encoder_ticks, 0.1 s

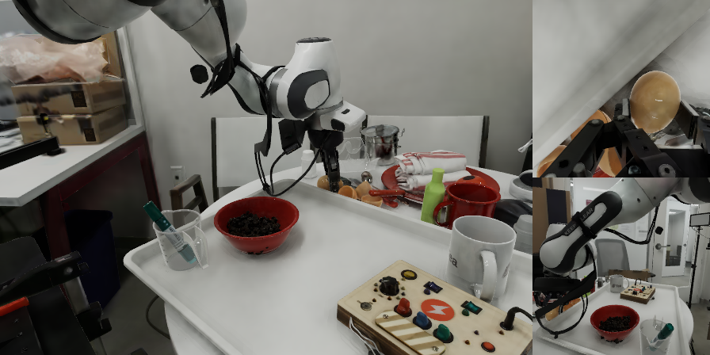R joints 20 80 -15 -52 19 143 46, 794 163 30, 21 4 -98, 63 76 16, 45. Camera 156 -364 403, 58 71 -39, 76 -65 -6
2273,2962,1880,1459,2262,3673,2570,45

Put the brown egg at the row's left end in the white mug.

2273,2830,1889,1320,2254,3671,2495,5
